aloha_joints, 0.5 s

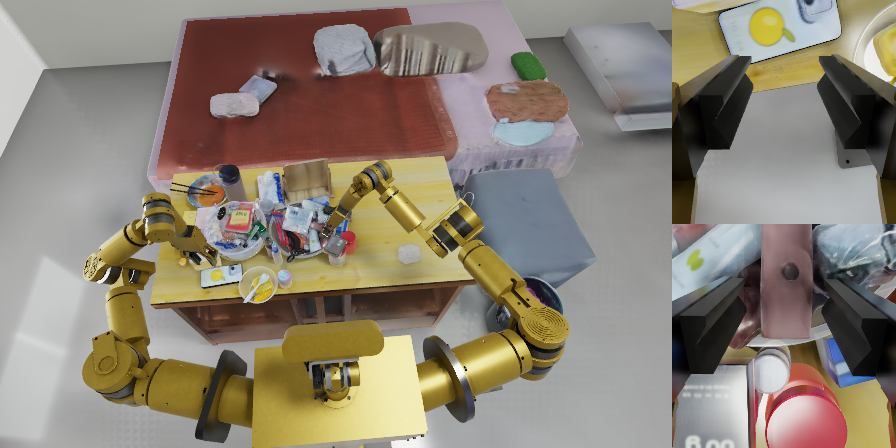R joints -18 92 57 -36 38 85 -21, 562 -5 101, 18 29 -94, 85 -53 0, 45. L joints 5 52 -35 -102 -88 122 -67, 418 396 194, 7 -1 -100, -17 -99 0, 40. Camera -166 1 1322, 52 -3 -85, -8 -100 -1
[0.089, 0.905, -0.616, -1.789, -1.543, 2.134, -1.169, 0.44, -0.320, 1.609, 0.991, -0.634, 0.657, 1.480, -0.360, 0.50]

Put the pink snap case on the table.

[0.089, 0.905, -0.616, -1.789, -1.543, 2.134, -1.169, 0.45, -0.330, 1.605, 0.987, -0.641, 0.657, 1.477, -0.360, 0.44]
